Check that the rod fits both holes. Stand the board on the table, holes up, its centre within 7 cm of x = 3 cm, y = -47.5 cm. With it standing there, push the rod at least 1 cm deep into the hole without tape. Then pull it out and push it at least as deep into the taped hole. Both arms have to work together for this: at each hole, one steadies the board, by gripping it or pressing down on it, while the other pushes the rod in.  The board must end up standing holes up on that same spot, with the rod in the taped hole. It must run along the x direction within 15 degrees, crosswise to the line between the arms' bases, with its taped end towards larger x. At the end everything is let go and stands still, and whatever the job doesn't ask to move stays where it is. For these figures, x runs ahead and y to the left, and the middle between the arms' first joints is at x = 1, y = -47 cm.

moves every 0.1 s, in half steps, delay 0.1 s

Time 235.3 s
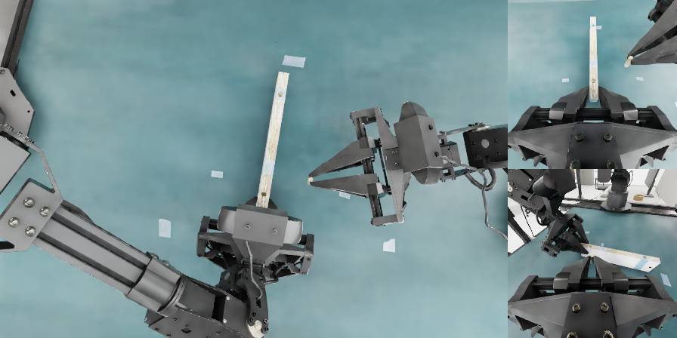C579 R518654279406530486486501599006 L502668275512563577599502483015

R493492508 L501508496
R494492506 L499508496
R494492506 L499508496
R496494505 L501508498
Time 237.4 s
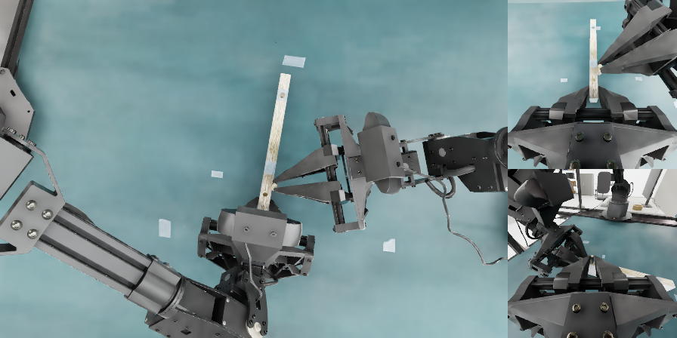C579 R505654277403522486486499599006 L503668274513561578598501482015

R488508492 L498514499
R496502492 L498514499
R498500493 L499514502
R499496491 L498514499
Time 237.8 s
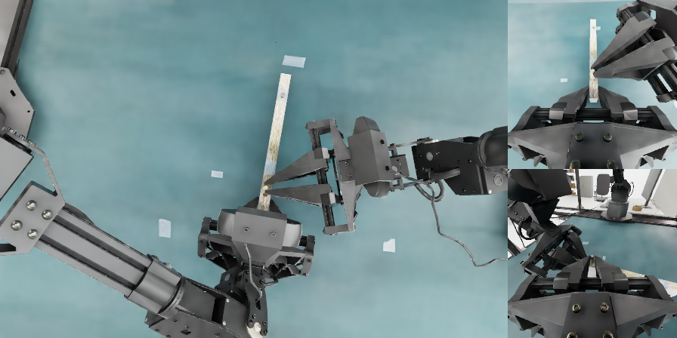C579 R503656277403520487486500599006 L503668274513561578598501482015

R499498491 L498512499
R499496491 L497514501
R499496491 L498514499
R501498492 L498514499
R499496496 L498514499
R499496497 L497514501
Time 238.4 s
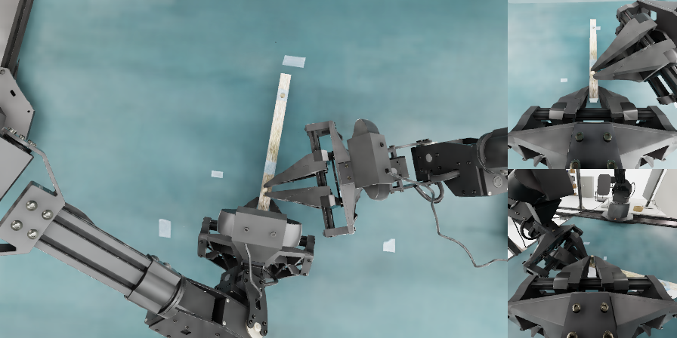C579 R503656276403520486486499599006 L503668274513561578598501482015

L498512499
L498514499
L497514501
L497514501
L498514499
L497514501
L498514499
R502500501506498500494 L498514499
R502500501512498502494 L499514502
R502500501510498501494 L498514499
L498514499
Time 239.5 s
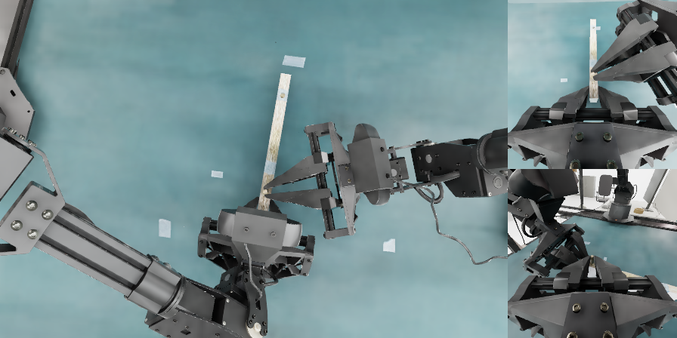C579 R503656276403520485484495599006 L503668274513561578598501482015

L498514499
L498512499
L498512499
L498514499
R504504501 L499512502
R504508501499500497494 L498514499
R504514499 L497514501
R504518499497500495494 L498514499
R504524499498502493494 L497514501
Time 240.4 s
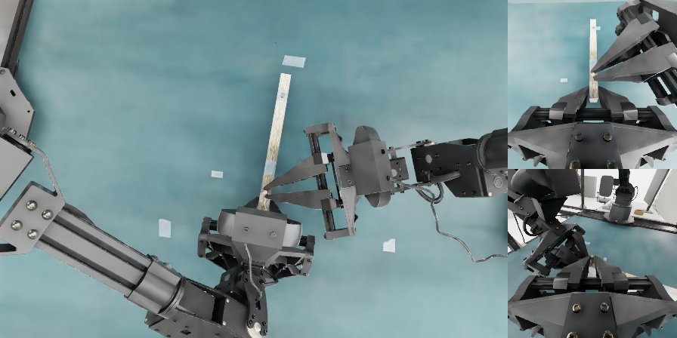C579 R503656275403520485483493598006 L503668274513561578598501482015

R506526502498502493494 L499512502
R506528502496502494494 L499512502
R505526504492502497494 L498514499
R503524503490502499494 L498514499
R503522503490502499494 L498514499
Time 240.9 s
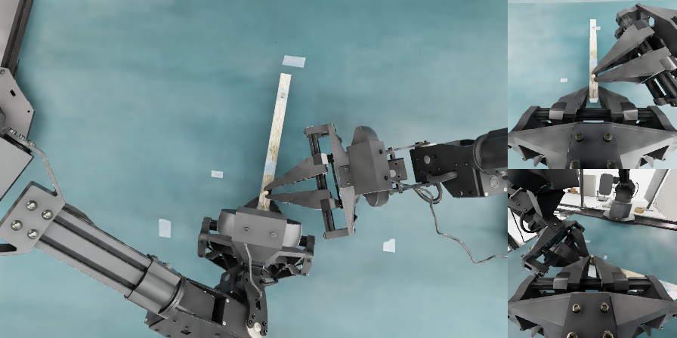C579 R503658275403521485484495599006 L503668274513561578598501482015

R503520503492502497494 L499512502
R502518501 L499512502
R502516501 L498512499
R502514501 L497514501
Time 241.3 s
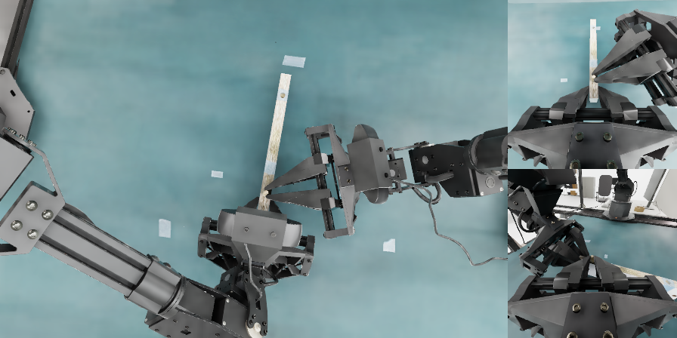C579 R503659276403520485485498599006 L503668274513561578598501482015

R502514501 L498512499
R501514503 L497514501
R502512501 L497514501
R502508501 L499512502
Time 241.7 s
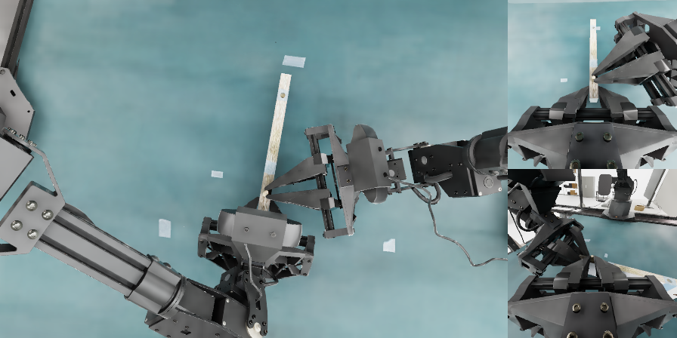C579 R503659276403520485485499599006 L503668274513561578598501482015

R502504501 L498514499
R502506501 L498512499
R502504501 L497512501
L497512501
L497512501
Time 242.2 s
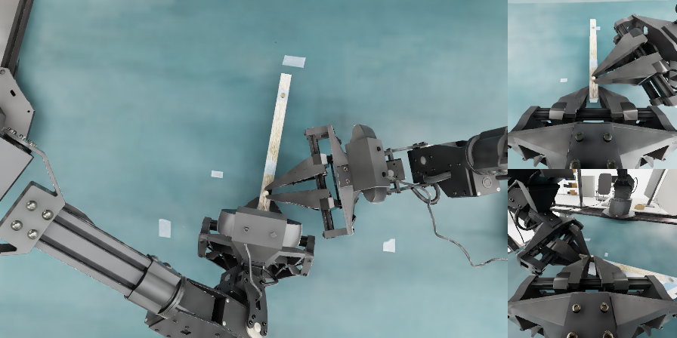C579 R503660276403520485485499599006 L503668274514561578598501482015

L497514501
L497512501
R499494502 L497512501
R497488501501500503494 L497514501
R498482499 L497512501
R497478501503500505494 L498512499
R496472501502500507494 L497512501
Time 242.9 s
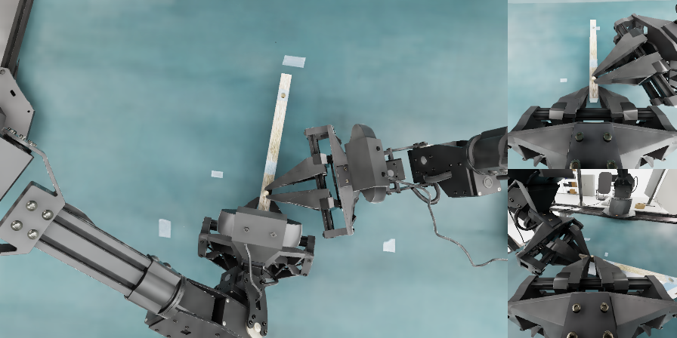C579 R503660276403521485485499599006 L503668274514561578598501482015

R496468501503500509494 L496512499
R496464501503500509494 L496512499
R496464501503500509494 L497512501
R494460500503500511494 L497512501
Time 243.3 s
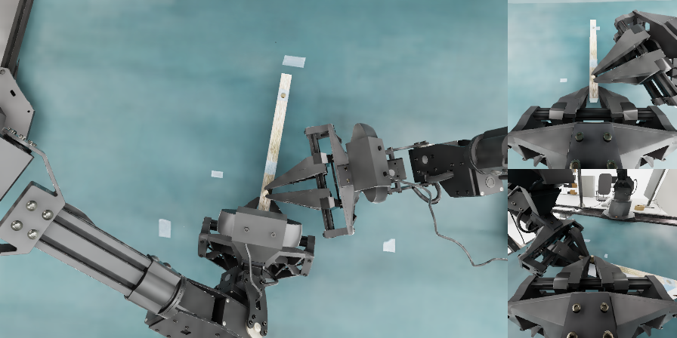C579 R503659276403520485485499599006 L503668274514561578598501482015

R493458502503500511494 L496512499
R493462502503500511494 L497512501
R493466502503500511494 L497512501
R494466500503500509494 L497512501
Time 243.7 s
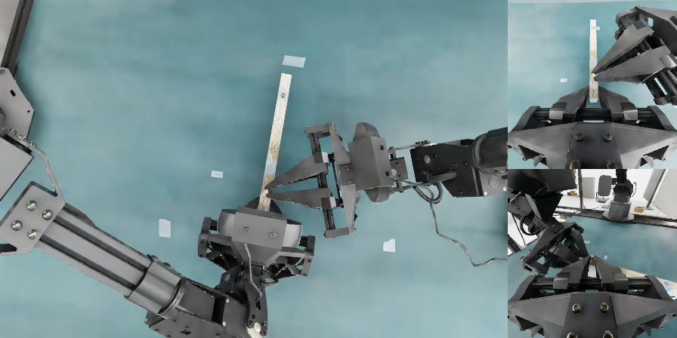C579 R503657276403520485485498599006 L503668274514561578598501482015

R493468502501500509494 L497512501
R493468502501500509494 L497512501
R493474502501500509494 L496512499
R495482503502500507494 L496512499
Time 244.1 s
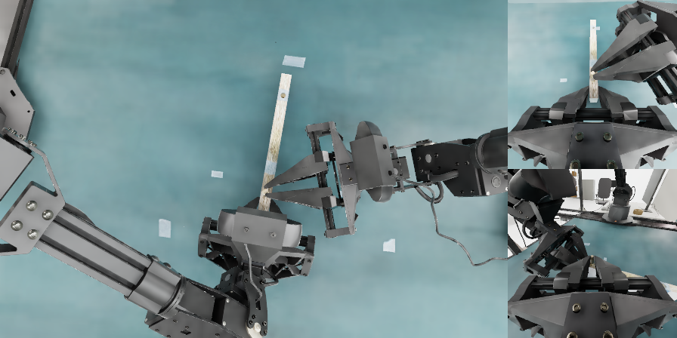C579 R503655276403518485485497599006 L503668274514561578598501482015

R495488503 L497512501
R495492503 L497512501
R497496501 L497512501
L497514501
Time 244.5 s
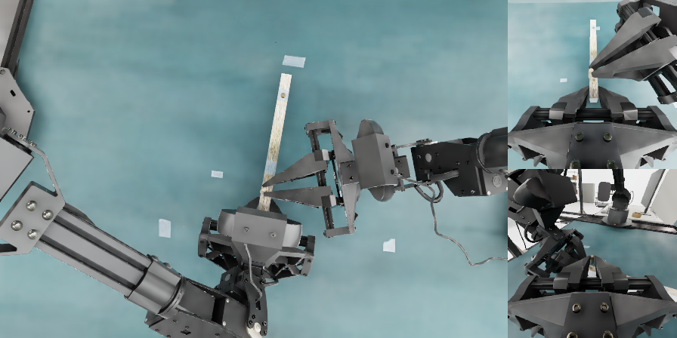C579 R502653276402516486485497599006 L503668274514561578598501482015

L497512501
L497512501
L497512501
R503502516499504497494 L497512501
R507500530499506497494 L497512501
R514498568499516497494 L496512499
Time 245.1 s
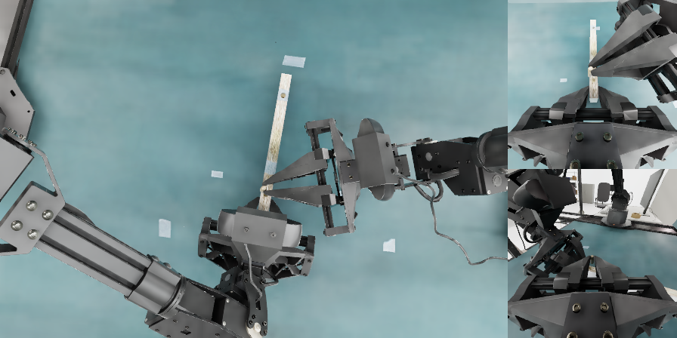C579 R502653277402515487486496599006 L503668274514561578598501482015

R519498597497522497494 L497512501
R525500616496526494494 L497512501
R526500625494526494494 L497512501
R524500618496526494494 L497512501
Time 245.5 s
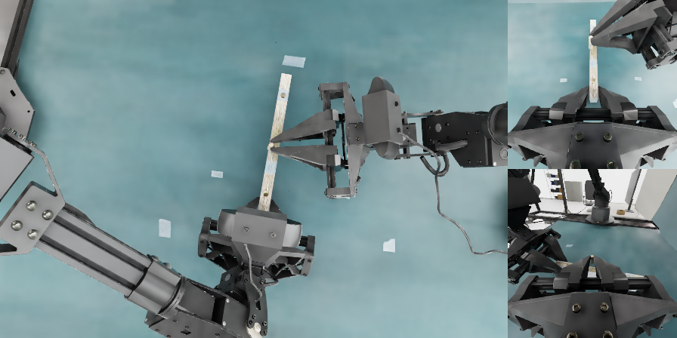C579 R505652294401517499499498600006 L503668274514561578598501482015

R523502609497524495494 L496512499
R516508573497516497494 L496512499
R510512547497510497494 L497512501
R504518518 L497512501
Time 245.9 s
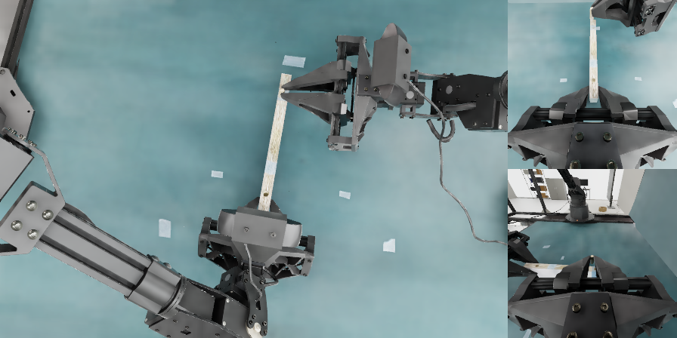C579 R509652311402518512512499599006 L503668274514561578598501482015

R501524504 L497512501
R500522500 L496512499
R500516500 L496512499
R501514498 L497512501
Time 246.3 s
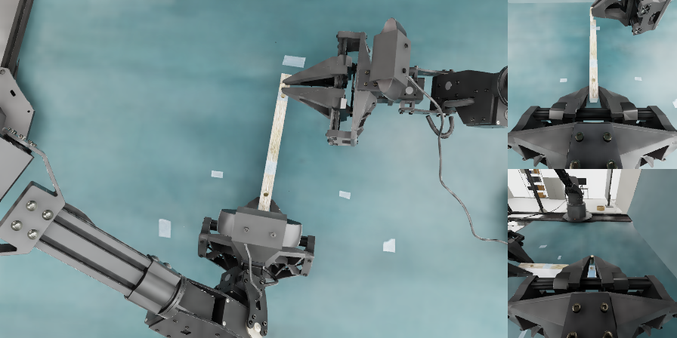C579 R509653313403519513514499599006 L503668274514561578598501482015

R501512498 L497512501
R500512500 L497512501
R500510500 L497512501
R501506498 L497512501
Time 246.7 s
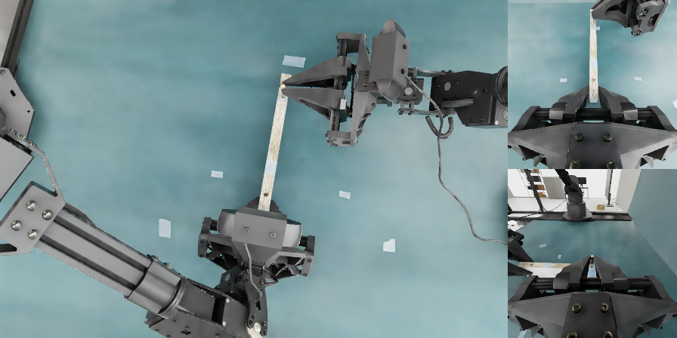C579 R509654313403520513513500599006 L503668274514561578598501482015

L497512501
L497512501
L497512501
L496512499
L497512501
L497512501
L496512499
L497512501
R501502498506498500494 L497512501
R505504497513498498494 L497512501
R503506497511498497494 L497512501
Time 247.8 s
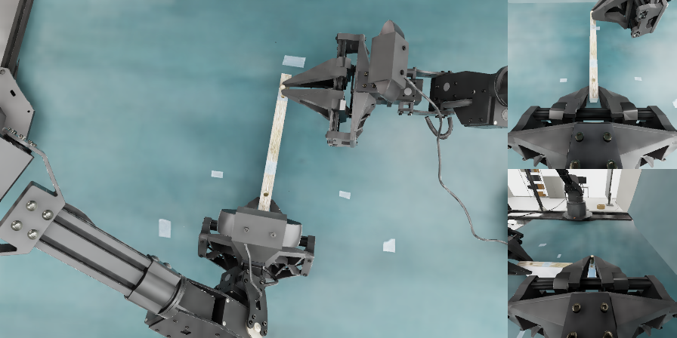C579 R509654313403520513513498599006 L503668274514561578598501482015

R503506497 L497512501
R503504497 L497512501
R503504497 L497512501
R503504497 L497512501
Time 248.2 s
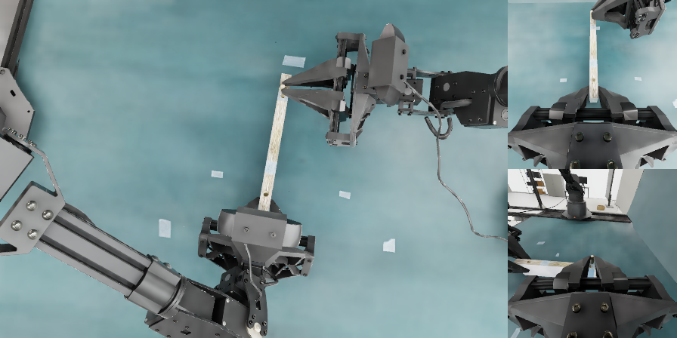C579 R509654313403519514513494599006 L503668274514561578598501482015

R505504497 L497512501
R503510497499498497494 L497512501
R503514497499500497494 L497512501
R503518497497500497494 L497512501
R503518499 L497512501
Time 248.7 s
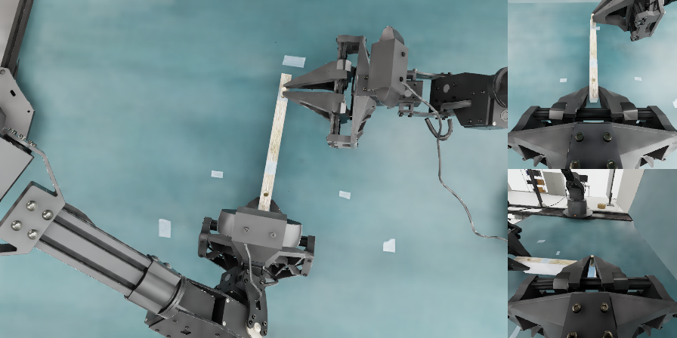C579 R510656313403521513512495599006 L503668274514561578598501482015

R503518499497500497494 L497512501
R503518499 L497512501
R503522499495500496494 L497512501
R502524501492500497494 L497512501
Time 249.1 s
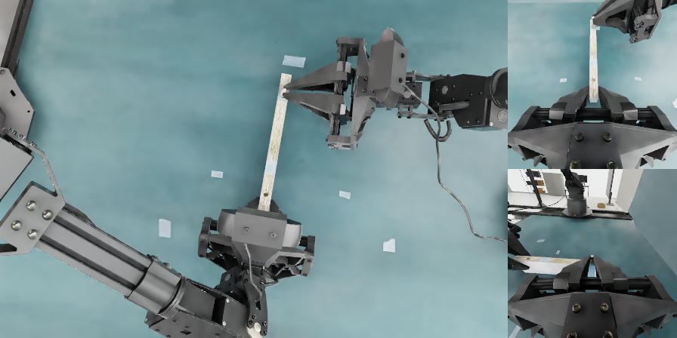C579 R510657313403520513513496599006 L503668274514561578598501482015

R502524501492500499494 L497514501
R502520501493502502494 L496512501
R500514500 L496514501
R500510500 L496512501
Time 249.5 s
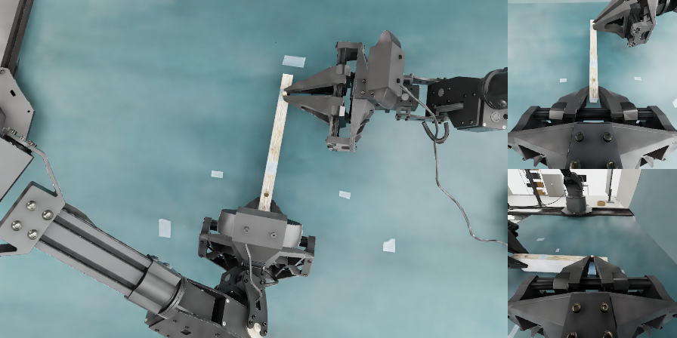C579 R510660313403520513514499599006 L503668274514561578598501482015

R500508500 L496514501
R502506501 L496514501
R502508501 L496514501
R500508500 L496514501
R502508501 L496514501
R500506500 L496514501
R500506500 L496514501
R500506500 L496514501
R500506500 L496514501
R500506500 L496514501
R500506500 L496514501
R500502500498500499522 L497508501
R500500500498500499522 L500504500
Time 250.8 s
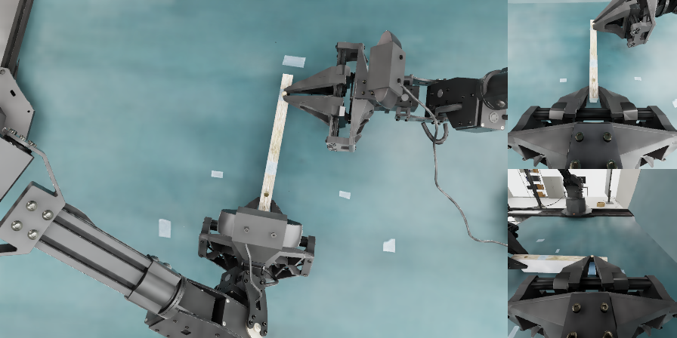C579 R510660313403520514514500599008 L503668274514561578598501482015

R498500499499498497517 L500502500
R499498497 L498502499
R498496499
R498494499500500500500 L497500501
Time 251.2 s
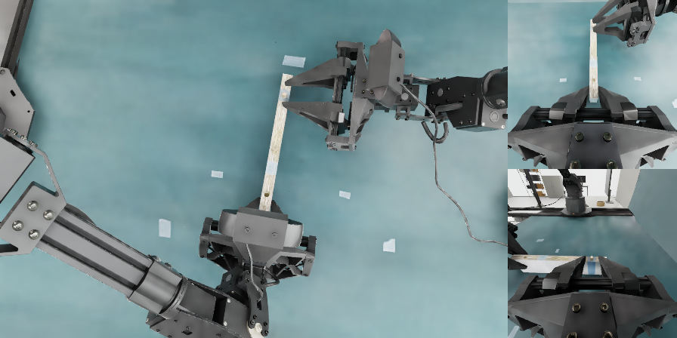C579 R510660313403520514514500599027 L504668274514561578598501482015

R498484499501500503500 L497500501497500503540
R496476501503500505500 L500500500497500503540
R496464501506500508500 L499498502499500502537
R493452502507500511500 L500494506502500501517
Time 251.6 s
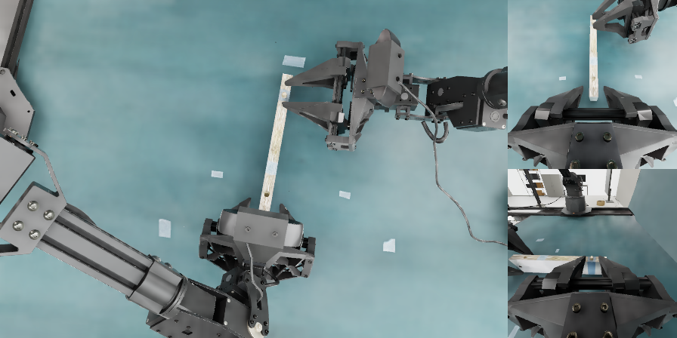C579 R510660313403521514514500599027 L503669274513563577598501482049

R503448499505498510500 L501492504
R509452497506498508500 L501492504
R529452495504498506500 L499494502
R544448495 L501494503
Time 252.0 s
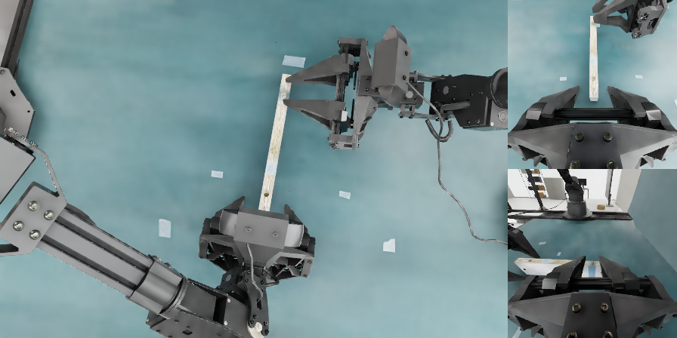C579 R511656312403518513513499599027 L503669274513563577598502482059

R552444496 L501490498
R554446495 L500486494
R542456493 L498476487
R531464495 L498466480
